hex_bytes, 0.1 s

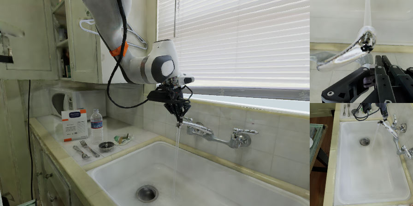R 116 196 669, 27 92 27, -74 2 68, 2. Camera 567, 0 18 98, 100 -1 0

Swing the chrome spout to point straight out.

8757987D37F6807803FA1
